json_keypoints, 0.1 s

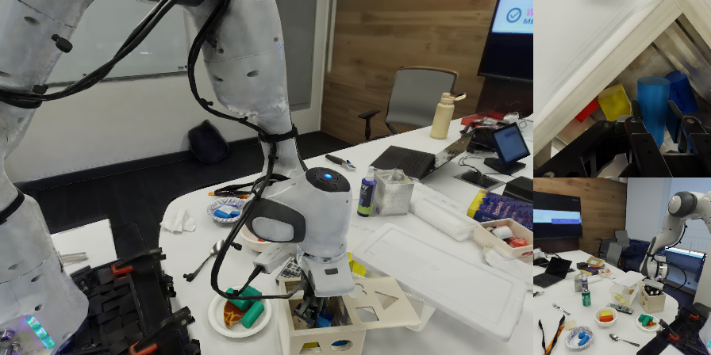R 464 -168 83, 5 5 -100, 93 35 6, 27. Camera 137 -514 651, 46 76 -45, 86 -51 0
{"arm": {"points": [458.0, -173.6, 202.7, 441.8, -176.4, 81.5, 486.0, -159.8, 84.4]}}

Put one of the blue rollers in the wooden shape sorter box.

{"arm": {"points": [458.8, -176.4, 194.6, 437.9, -183.8, 72.6, 496.3, -162.4, 77.2]}}
